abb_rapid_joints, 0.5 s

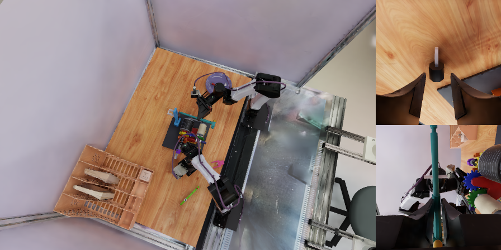R joints 10 83 25 59 -50 92, 295 -100 201, 50 86 0, -2 1 -100, 14. L joints -37 102 65 -54 -15 -97, 250 132 29, 13 23 -97, 87 -49 0, 41. Camera 214 303 1349, 10 -28 -95, -94 -34 0
T_ROB_R: MoveAbsJ [10.1,83.2,24.8,59.4,-49.9,91.9], vmax, fine, tool0;
T_ROB_R: g_MoveTo 13.8;
T_ROB_L: MoveAbsJ [-36.6,101.9,65.0,-54.3,-15.2,-97.2], vmax, fine, tool0;
T_ROB_L: g_MoveTo 41.1;

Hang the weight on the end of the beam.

T_ROB_R: g_MoveTo 0.0;
T_ROB_L: MoveAbsJ [-36.9,102.7,62.5,-50.9,-15.2,-97.8], vmax, fine, tool0;
